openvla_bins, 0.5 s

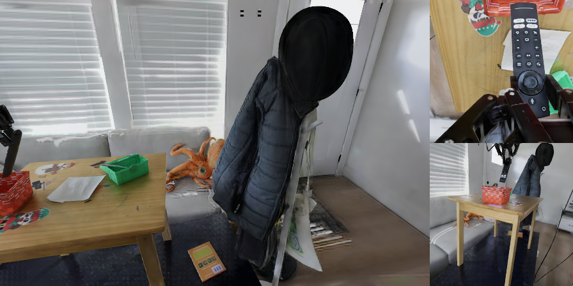R -594 -11 604, 33 81 48, -28 -40 87, 35. Camera 463, 1 -92 -39

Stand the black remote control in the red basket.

109 127 130 134 134 107 0
